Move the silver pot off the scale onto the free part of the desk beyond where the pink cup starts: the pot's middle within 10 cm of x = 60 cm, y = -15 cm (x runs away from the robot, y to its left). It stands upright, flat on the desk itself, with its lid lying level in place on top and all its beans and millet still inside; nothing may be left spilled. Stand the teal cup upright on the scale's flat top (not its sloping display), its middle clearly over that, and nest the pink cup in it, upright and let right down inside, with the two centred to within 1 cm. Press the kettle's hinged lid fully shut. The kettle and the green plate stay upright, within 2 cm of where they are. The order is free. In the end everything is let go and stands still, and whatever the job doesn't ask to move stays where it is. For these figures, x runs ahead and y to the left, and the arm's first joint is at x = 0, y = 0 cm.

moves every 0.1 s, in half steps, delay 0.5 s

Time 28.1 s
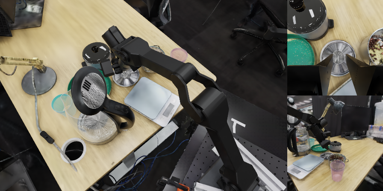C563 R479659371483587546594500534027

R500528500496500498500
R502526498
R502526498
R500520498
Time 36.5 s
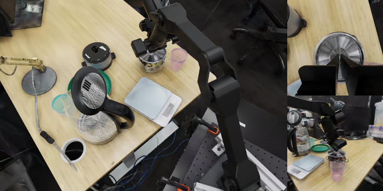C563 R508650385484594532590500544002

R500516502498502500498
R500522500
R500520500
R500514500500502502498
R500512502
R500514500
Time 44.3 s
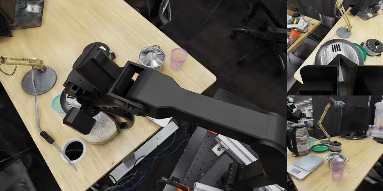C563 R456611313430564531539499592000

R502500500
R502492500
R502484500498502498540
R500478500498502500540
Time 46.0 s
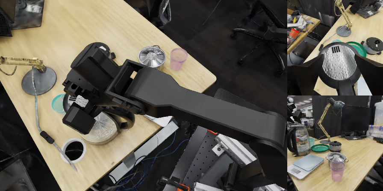C563 R457610313431566530540500592067

R370510451530482503500
R377516440530482503500
R389522435528484501500
R409522437522486502500
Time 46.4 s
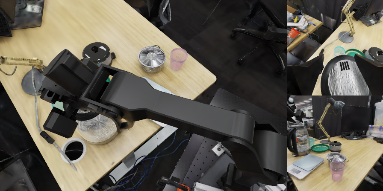C563 R439610309428562532531487594067

R434520449518490502500
R463512470512494503500
R485504488
R496500498
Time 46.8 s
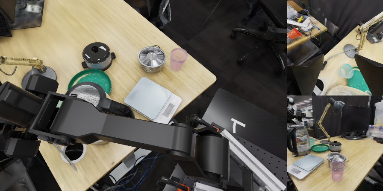C563 R414614298423554535519467593067

hold
hold
hold
R510550535503510486500
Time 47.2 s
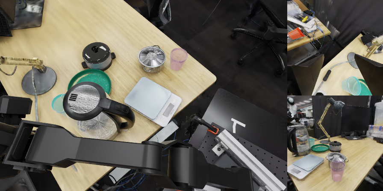C563 R405617290421550535514459590067

R541656608509530453500
R583734662516544426500
R591700637513536432500
R549592565507516467500
R507510511501504494500
R496494496
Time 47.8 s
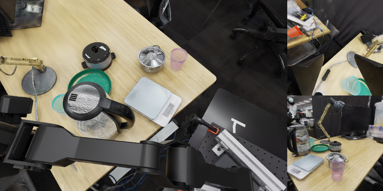C563 R408628299430558542516455588067

hold
hold
hold
hold
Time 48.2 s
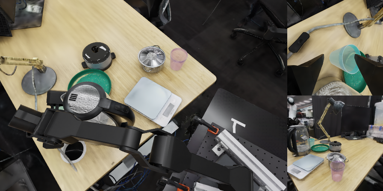C563 R420654317458572555514445582067

hold
R500508498
R502518496500498496500
R502520496500498496500
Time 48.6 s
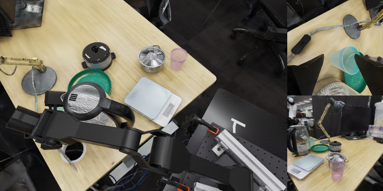C563 R420654316458572555514445582067

R499520494499496494500
R500514496
R500510498
R502512498502500498500
R502514496
R500512498500498496500
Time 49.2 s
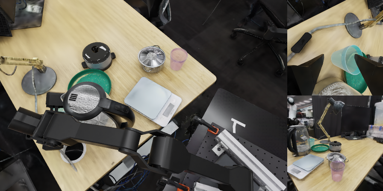C563 R420657316459573555513445583067

R500508498
R500504500500500498460
R500506498500500498460
R500500500500500500460
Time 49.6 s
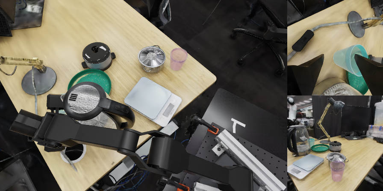C563 R420659315460574555511445583067

R500504500500500500468
R500504500500500500490
hold
hold
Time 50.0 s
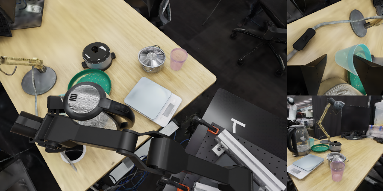C563 R420660315461574554510445583032

hold
hold
hold
hold
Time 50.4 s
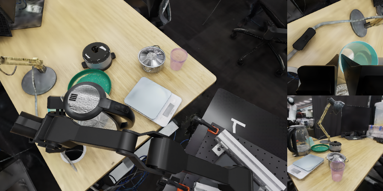C563 R420661315461575554509445583004

hold
R496488498500498502497
R494478497501498506497
R490470497501498508497
R492470497501500508497
R494482497
R498494498
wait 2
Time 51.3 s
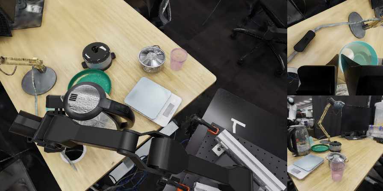C563 R419658315459573554510445583004

hold
R492476503501498508497
R472406505499492530497
R456308507498484557497
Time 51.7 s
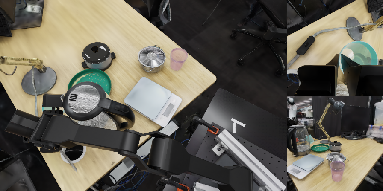C563 R418655314457572554512445583004

R458216502500476580497
R487158493508470592497
R503282492508480555497
R531286485514480553497
R557252470518476560497
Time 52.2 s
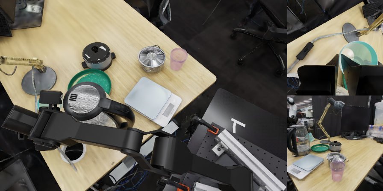C563 R413638315441563551518449584004

R580230461523474566497
R569312469517484545497
R525440487508494515497
hold
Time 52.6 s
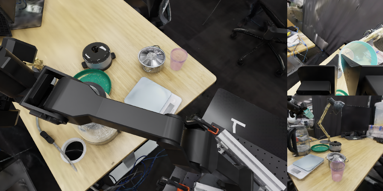C563 R411589314414528543528455585004

R498504500
hold
hold
hold
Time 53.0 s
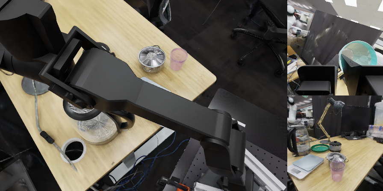C563 R423547309405491531532456584004

R501516510499500494497
R510556541498506480497
R526616580494512458497
R554670609488516441497
R591712621480518428497
R635732615472518423497
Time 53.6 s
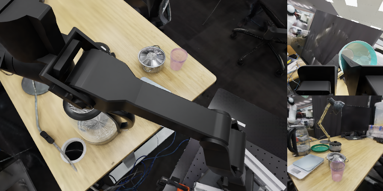C563 R422548309405492531532456584003

R674738590462516422497
R701724555454514424497
R709698518449514433497
R699664483448512445497
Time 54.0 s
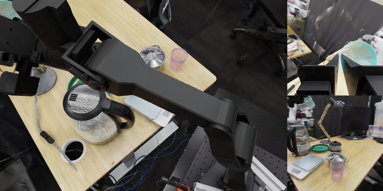C563 R434579329413529539523452585003

R671626462451510457497
R632586456461508470497
R579548468476506482497
R531516485491502495497
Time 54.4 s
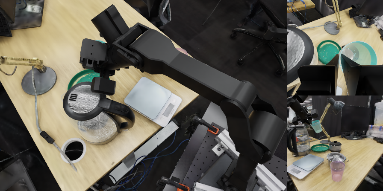C563 R468618341441574533512468594003

R504502496
hold
hold
hold
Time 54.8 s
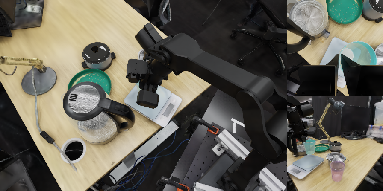C563 R499641334465593510513494599003

hold
hold
R500508502
R498520500
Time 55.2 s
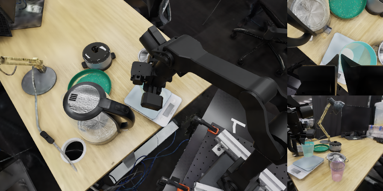C563 R501642333466594508514496599003

R500526500502500502497
R500526500
R498524500
R498524500502500502497
R500526498
R502526498
R502518498502500502497
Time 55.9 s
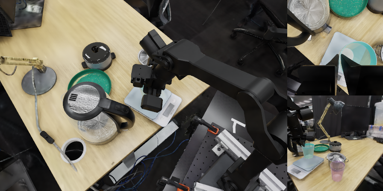C563 R501646333465593509514495599003

R502512500
R500504500502500500529
R498500500500500500529
R500490502500500500524
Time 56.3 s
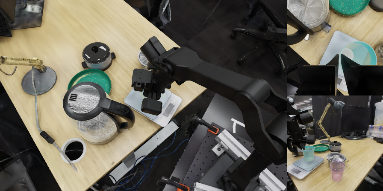C563 R501651333464593510514494599003

R498478502
R498472502
R498472500
R500472500
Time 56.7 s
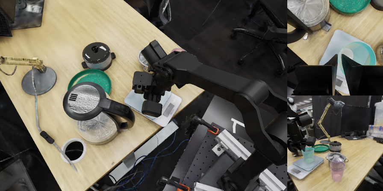C563 R501652333464593511514493599030

R500474500
R502472502
R502474500
R500472498500500500540
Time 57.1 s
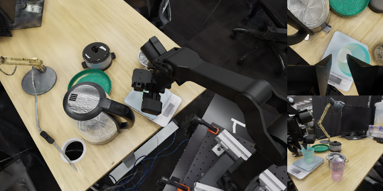C563 R501648333464593511514493599032

R502472498500500500540
R502482500502500500540
R500494502500502500519
hold
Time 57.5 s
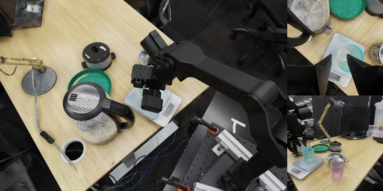C563 R501642333464593511514493599032

hold
hold
hold
R506502515500506500500
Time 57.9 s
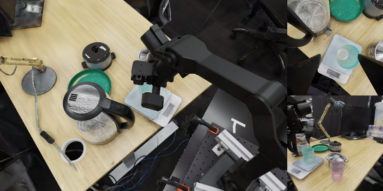C563 R501639333464593511514493599087

R518504558498524500500
R542510612496548498500
R570518654494568499500
R600528671492580499500
R620536668492582501500
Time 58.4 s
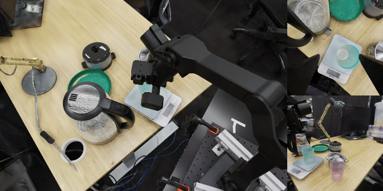C563 R501639333464593511515494599087

R628538646494574501500
R614536609496560500500
R575524567498538500500
R529510525498516500500
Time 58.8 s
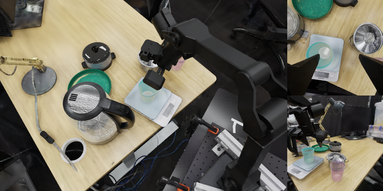C563 R514643361472594521554497584087

R504500504
hold
hold
hold
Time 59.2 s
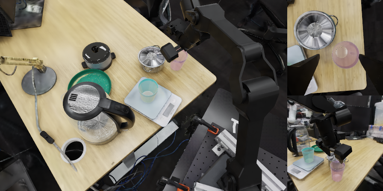C563 R536650384483595528584499554087

R498510502
R498518502
R500516500
R502514500
